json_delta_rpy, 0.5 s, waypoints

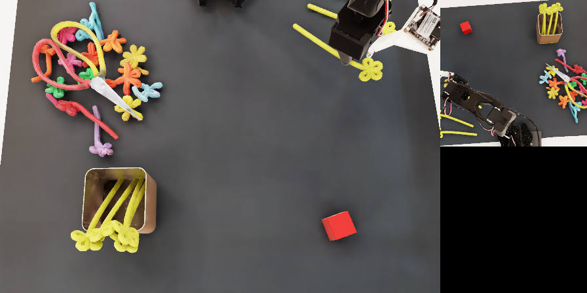R 117 187 59, 11 14 -98, 83 -56 1, 3. Camera 385 14 561, -24 -1 -97, -4 100 0

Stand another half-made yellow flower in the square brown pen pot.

{"arm": {"position": {"x": 119.3, "y": -45.8, "z": 53.5}, "rotation": {"roll": 18.9, "pitch": -13.2, "yaw": -25.6}, "grip": 0.00}}
